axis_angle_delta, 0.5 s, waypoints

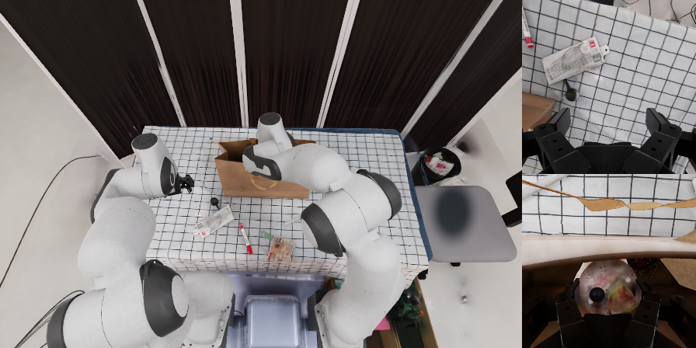R 517 25 159, -1 -2 -100, -3 100 -2, 57. L 356 375 244, 1 0 -100, -25 97 0, 85. Camera -95 27 1182, 50 3 -86, 4 -100 -1

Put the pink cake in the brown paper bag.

right position: 0.4 0.1 -0.1; rotation: 0.97 -0.26 0.03 1.5; gripper: 1.8
left position: 0.0 0.0 0.0; rotation: -0.26 -0.90 -0.34 0.1; gripper: 8.5
